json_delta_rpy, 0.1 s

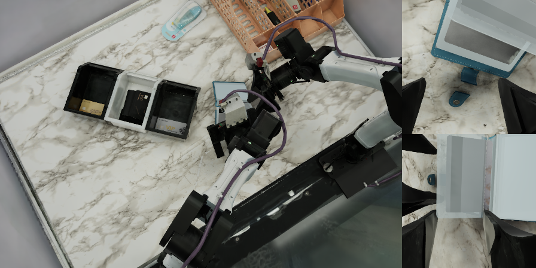R 263 -118 78, 10 90 -43, 85 -30 -43, 56. L 225 -21 46, 63 -8 -77, -13 -99 0, 87. Camera 49 195 1062, 22 -14 -97, -53 -85 0

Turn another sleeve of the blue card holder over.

{"right": {"position": {"x": 2.0, "y": 1.5, "z": -0.7}, "rotation": {"roll": 0.6, "pitch": 0.6, "yaw": -0.7}, "grip": 0.18}, "left": {"position": {"x": -1.3, "y": 0.1, "z": -1.3}, "rotation": {"roll": 0.0, "pitch": 1.2, "yaw": -0.3}, "grip": 1.00}}
